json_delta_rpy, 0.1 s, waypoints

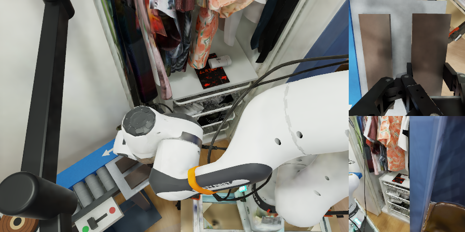R 397 -62 201, 0 0 -100, -62 79 0, 45. Camera 322 146 968, 1 -45 -89, -100 -2 0

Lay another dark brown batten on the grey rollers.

{"arm": {"position": {"x": 1.0, "y": -0.1, "z": -0.6}, "rotation": {"roll": 0.2, "pitch": -0.5, "yaw": 1.0}, "grip": 0.06}}
